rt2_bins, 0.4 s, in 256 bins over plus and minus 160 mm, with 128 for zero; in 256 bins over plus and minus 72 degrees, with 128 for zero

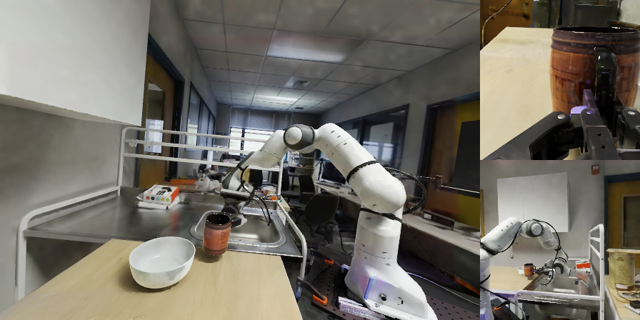R 483 207 88, -41 91 -3, 91 41 3, 14. Camera 90 731 383, 54 -84 -5, -83 -54 9

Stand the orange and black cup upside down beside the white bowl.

0 128 128 128 128 128 128 255
